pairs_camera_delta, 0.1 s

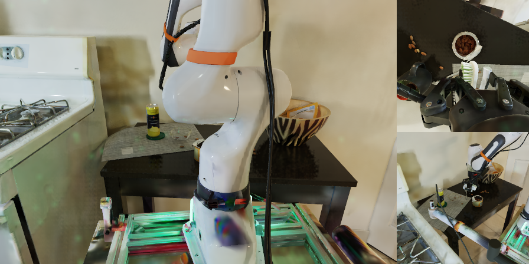R -7 -55 1033, 1 91 41, -96 12 -24, 60. Camera 501, 1 -92 -38

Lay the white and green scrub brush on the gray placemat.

position x=-73 y=-35 z=+3 rotation rx=-0.8 ry=+2.2 rz=-1.5 grip=-40
